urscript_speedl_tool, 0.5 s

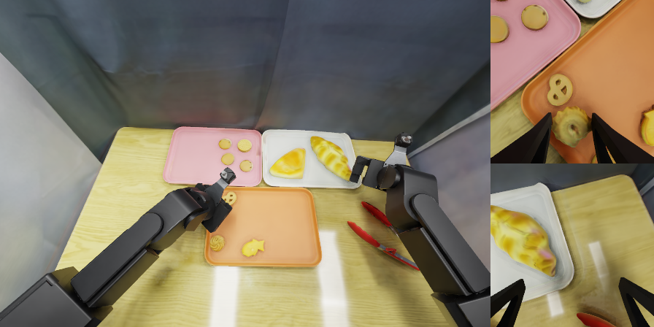R 358 519 273, 18 81 55, 95 0 -32, 99. L -50 555 194, 38 86 35, 72 -3 -70, 42. Base. Camera 615, 1 86 50, 100 -2 0

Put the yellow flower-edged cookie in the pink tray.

speedl(in_tool([0.000, 0.000, 0.000, 0.00, 0.00, 0.00]), a=5) # right
rq_move(0) # right
speedl(in_tool([0.065, -0.275, 0.027, 0.31, -0.01, -0.44]), a=5) # left
rq_move(160) # left
set_base([0.000, 0.000, 0.000])
